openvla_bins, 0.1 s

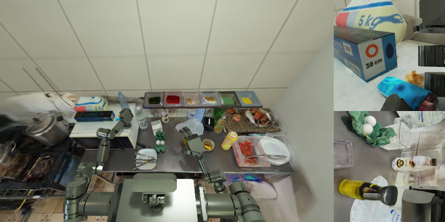R 136 236 1002, -41 16 90, -18 95 -26, 122, tips -60 -29 152, -100 -166 147, -78 -189 142, -6 -90 63. L -409 61 1188, -81 25 54, 9 -85 53, 22, tips -57 92 119, -60 123 119, -32 136 121, -11 105 33. Camera 1267, -3 -64 -77

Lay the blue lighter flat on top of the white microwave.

128 128 128 128 128 128 255 128 128 128 128 128 128 128 128 128 128 128 128 128 129 129 127 130 126 44 128 128 128 128 128 128 128 128 128 128 128 128
